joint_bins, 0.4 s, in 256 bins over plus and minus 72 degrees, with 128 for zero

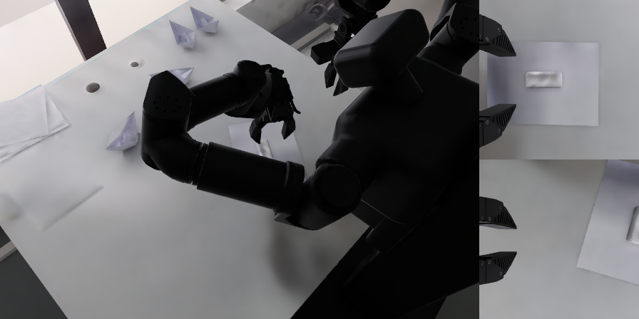R joints -104 -77 97 -144 -102 88 -5, 246 -277 154, -1 0 -100, 94 -35 -1, 35. L joints 72 150 67 -126 165 28 66, 275 9 151, 5 -3 -100, -58 -81 -1, 71. Camera -79 540 1041, 35 -39 -85, -74 -67 0

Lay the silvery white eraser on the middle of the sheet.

done
